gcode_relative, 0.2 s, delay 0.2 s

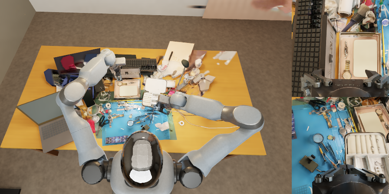R 435 -66 203, 22 43 -88, 97 -15 18, 3. L 689 179 227, 24 -18 -96, -97 -7 -23, 100. Camera -50 -6 1313, 45 0 -89, 3 -100 1

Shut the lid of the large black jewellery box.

T1 G91 G1 X0.0 Y0.0 Z0.0 A0.0 B0.0 C0.0 S0.0
T2 G91 G1 X-34.0 Y-3.1 Z-16.2 A-0.2 B2.2 C-0.1 S100.0
